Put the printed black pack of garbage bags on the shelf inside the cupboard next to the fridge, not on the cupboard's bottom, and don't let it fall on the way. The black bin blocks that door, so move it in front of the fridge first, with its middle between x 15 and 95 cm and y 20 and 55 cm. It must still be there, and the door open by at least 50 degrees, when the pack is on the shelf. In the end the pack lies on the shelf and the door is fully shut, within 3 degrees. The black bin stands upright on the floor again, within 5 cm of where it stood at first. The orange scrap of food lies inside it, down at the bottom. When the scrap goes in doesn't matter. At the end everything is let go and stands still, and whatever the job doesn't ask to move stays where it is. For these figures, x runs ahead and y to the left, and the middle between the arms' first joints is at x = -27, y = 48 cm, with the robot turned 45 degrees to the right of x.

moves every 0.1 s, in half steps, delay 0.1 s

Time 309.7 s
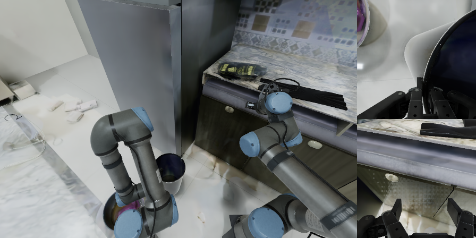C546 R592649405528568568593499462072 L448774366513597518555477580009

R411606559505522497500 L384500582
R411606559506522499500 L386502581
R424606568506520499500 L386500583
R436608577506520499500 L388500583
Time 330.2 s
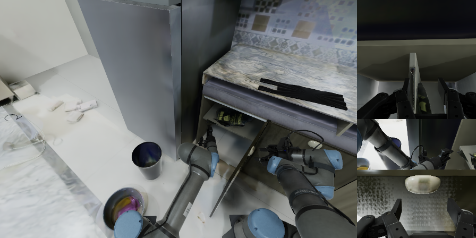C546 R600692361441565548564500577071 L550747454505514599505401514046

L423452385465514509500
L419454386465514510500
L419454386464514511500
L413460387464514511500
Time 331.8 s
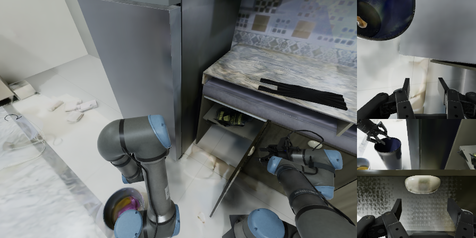C546 R600692361441565548564500577071 L464743399518584551541447574046

L356526482475508508500
L354526482477510508500
L354526482477510508500
L354528482477510508500
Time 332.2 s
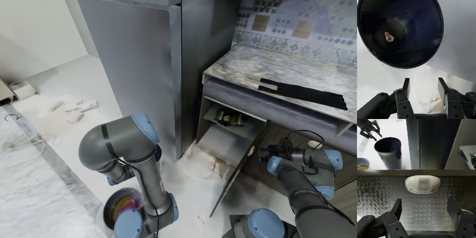C546 R600692361441565548564500577071 L440748395517591537547459578046

L356526482477508508500
L358532481477510508500
L361538480477510508500
L404562486483506504500
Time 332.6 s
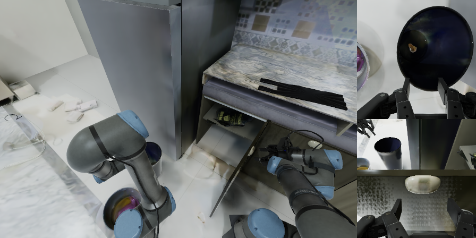C546 R600692361441565548564500577071 L414754392514596523554474580046

L447580492490502502500
L485578497
L492558500
L498528500
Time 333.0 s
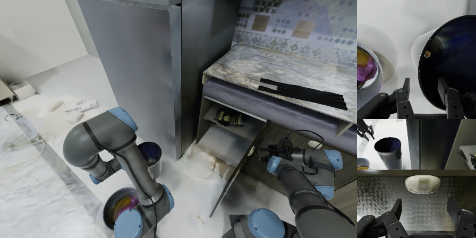C546 R600692361441565548564500577071 L408767391513597518555478581046

L498510500
hold
hold
R484498512500502500500
R470498522
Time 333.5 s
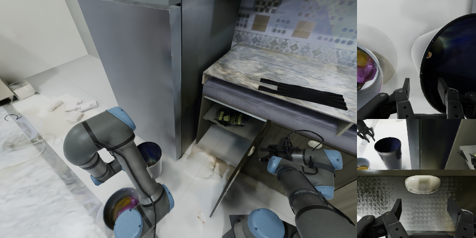C546 R600692362441565549564500577071 L407768391513597518555478581046

R465500525500504500500
R472500521502504500500
R480502517500506500500
R481500517500506500500
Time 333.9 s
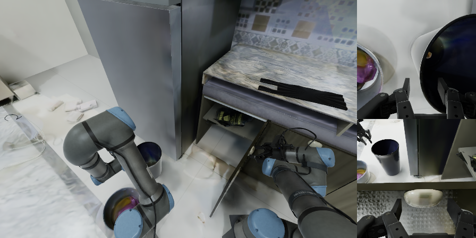C546 R594692366443564551566500575072 L407768391513597518555478580046

R478500520500510500500
R473500523500514500500
R465502533500520500500
R462500538500524500500
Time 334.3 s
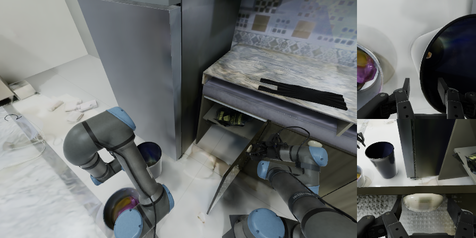C546 R590692370447565555572500569072 L407768391513597518555478580046

R457500550500530500500
R454500556500532500500
R454498565500534502500
R457500568500534502500
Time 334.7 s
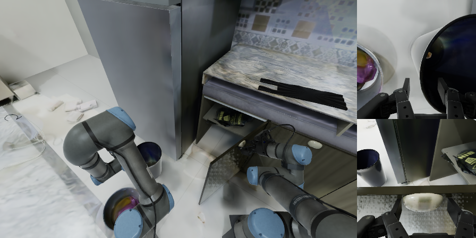C546 R582692381460565565585500553072 L407768391513597518555478580046

R463500569500536500500
R466500570500536500500
R470498573500534500500
R471498577500534500500
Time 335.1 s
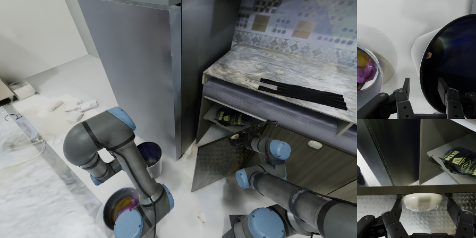C546 R576692393475565572595500532072 L407768391513597518555478580046

R478498577502534500500 L505522503
R480498579502536500500 L508546506
R488498579500536500500 L512564507
R488498579500536500500 L511566510
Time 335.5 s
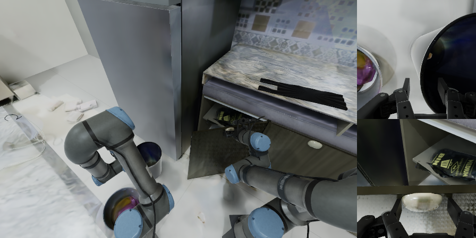C546 R573692408493565576599499510072 L408774392513597519555477580046

R497500579500534500500 L510554508
R499500579500534500500 L508544508
R505500579500534500500 L505524503500502500460
R507500579500536502500 L502512501500502500460
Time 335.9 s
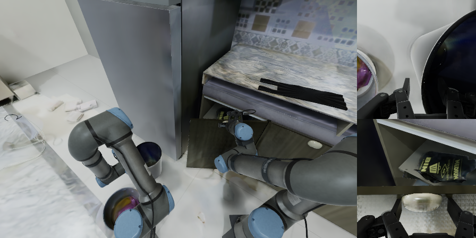C546 R573692422510565576599499488072 L409782393513597518555478580045

R515500577500536500500 L502502500500500500460
R519500578500536500500 L504502499500500500472
R524500574500534500500 L502502500500500500488
R526500574500534500500 L502502500500500500491
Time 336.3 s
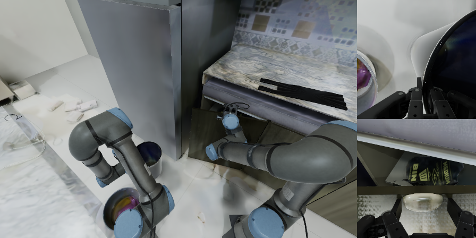C546 R576692437527565572594499465072 L409782393513597519556477580009

R528500565500532500500 L501502498500500498491
R529500559500530500500 L501502498500500498491
R528502547500524500500 L502480500
R524500539500520500500 L502458500
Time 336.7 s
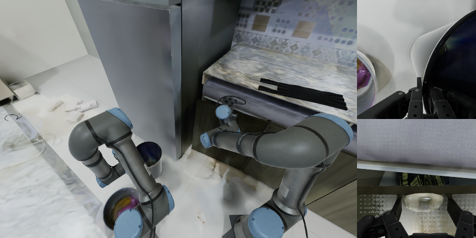C546 R581692448540565565586499448072 L409782393514597518555477580009

R519500528500516500500 L500448500
R514500523502512500500 L499454502
R507500513500506500500 L499474502
R503500505 L499486502
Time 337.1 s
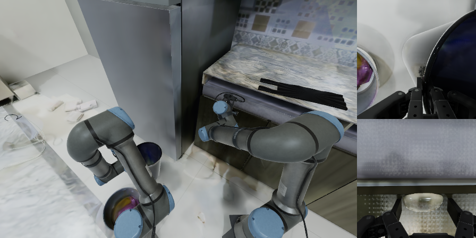C546 R584692452545564562581499442072 L410774393514597518555477580009

hold
hold
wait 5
R485496479 L521500485
R467492459 L543500467
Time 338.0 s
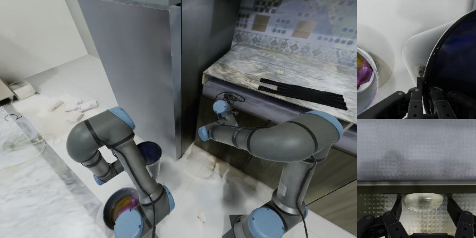C546 R583692450545565562581500441072 L412774392514597518555477580009

R454476421500498500516 L580500439
R454462402500496500516 L597500427
R489432398498490500515 L614500417
R526414411496484501500 L614500417
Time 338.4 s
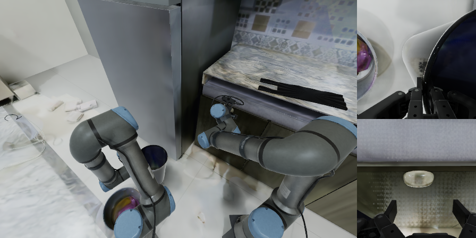C546 R578683434542565563583500445087 L430774378514597519555477580009

R554400419496480501500 L615500414
R559400422496482501500 L615500414
R559400422496482501500 L621502423
R560402424494482501500 L626502432
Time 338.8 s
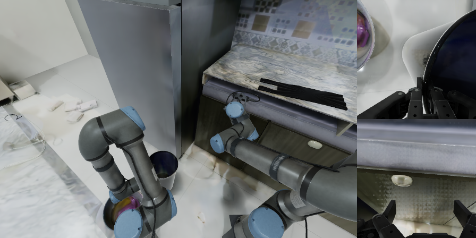C546 R588664419534567566589499455087 L451773364513597519555477580009

R559402422494480501500 L635502453
R560400424496482501500 L638502466
R558398424497482503500 L641502497
R558402426497482503500 L640502515
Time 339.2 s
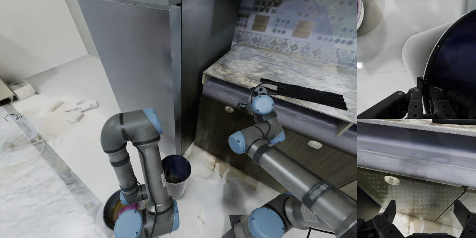C546 R598648407526569568594500465087 L474774358514597518555477580009

R550414436496484501500 L634500544
R544426444498486500500 L631500555
R529448460498490500500 L625500573
R523462470498492500500 L621500575
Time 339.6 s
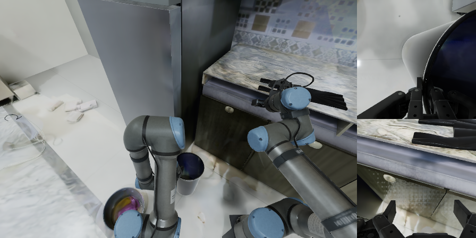C546 R606633396519570569596500473087 L498774368514597518555477580009

R509484487 L618500580
R505492495 L618500578
L618502578
L618502578
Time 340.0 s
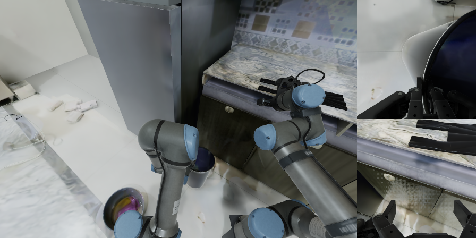C546 R607631394518571569597500475087 L520773383514597519555477580009

L605508569
L593510562
L561526541
L542538527
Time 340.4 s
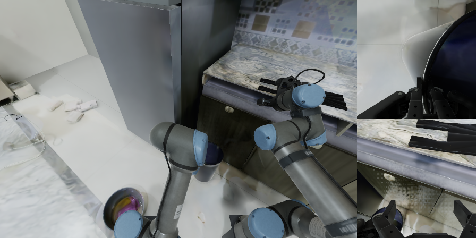C546 R607631394518571569597500475087 L538775395514597519555477580009

L517546510
L514542509
L505526503
L502514500
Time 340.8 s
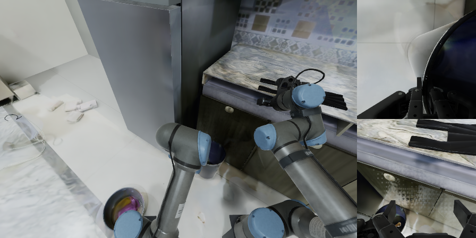C546 R607631394518571568597500475087 L541781397514597519555477580009

L498504499
L498504499
L498504499
L498504499
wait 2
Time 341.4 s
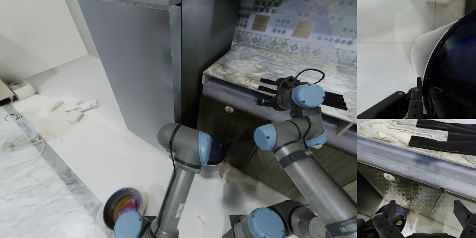C546 R607631394518571568597500475087 L541782396513597518555477580009

hold
L500500500500500502537
L500500500500500502537
L500500500498500500537
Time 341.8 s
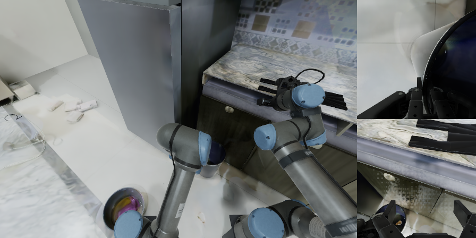C546 R607631394518571568597500475087 L541782396512597519556478580020

L502500500500500498526
L497472497500500500512
L494444491
L487400482
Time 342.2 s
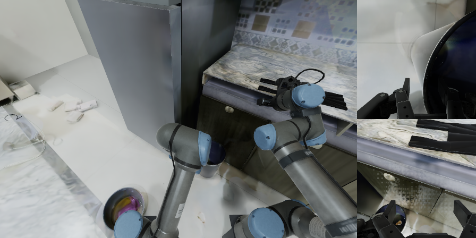C546 R607631394518571568597500475087 L540776395513598518555478580046

L486378477
L485376479
L487392482
L491424488
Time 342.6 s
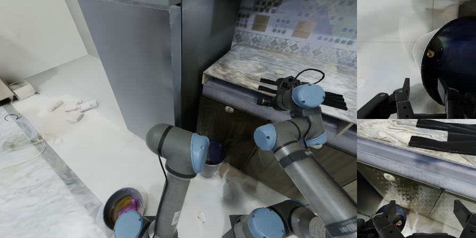C546 R607631394518571568597500475087 L538758392513598518556478580046

L493442489
L495472495
L498486499
hold
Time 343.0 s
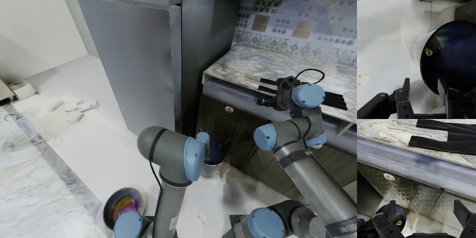C546 R607631394518571568597500475087 L537751390513597518556478580046

hold
hold
hold
hold
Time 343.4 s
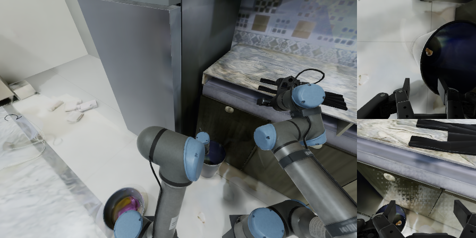C546 R607631394518571568597500475087 L537751390513598518556478580046

hold
hold
hold
hold
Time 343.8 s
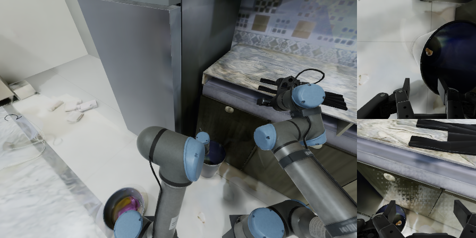C546 R607631394518571568597500475087 L537750390513597518556478580046

hold
hold
hold
hold
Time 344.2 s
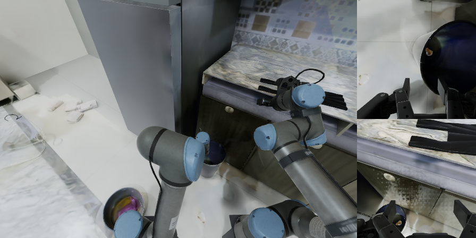C546 R607631394518571568597500475087 L537750390513597518556478580046

done
